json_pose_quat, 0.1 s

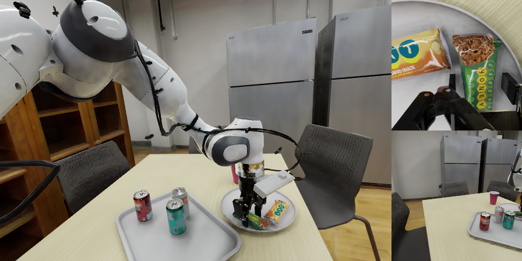R 556 -316 17, -2 0 -100, -78 62 1, 60. Camera -16 -340 474, 92 30 -23, 29 -95 -10
{"arm": {"position": [0.556, -0.316, 0.017], "rotation": [0.010, 0.434, -0.901, -0.004], "gripper": 0.060}}

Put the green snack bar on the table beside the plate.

{"arm": {"position": [0.559, -0.316, 0.016], "rotation": [0.001, 0.431, -0.903, -0.001]}}
